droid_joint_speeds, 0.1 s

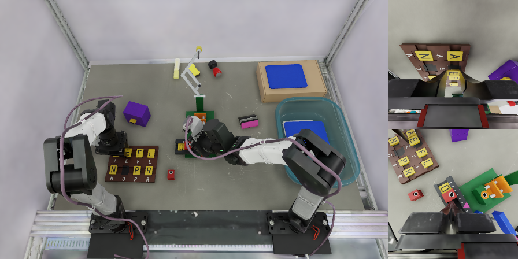R joints 51 99 48 16 -6 -6, 267 47 62, 42 70 -58, 86 -51 0, 0. L joints 6 92 54 -51 -7 -84, 262 318 34, 0 12 -99, 100 -1 0, 35. Camera -167 8 959, 49 4 -87, 1 -100 -4

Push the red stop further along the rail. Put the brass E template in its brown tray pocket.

[0.00, 0.00, 0.00, 0.00, 0.00, 0.00, 1.00, 0.00, -0.01, 0.00, 0.00, 0.00, 0.00, 0.73]
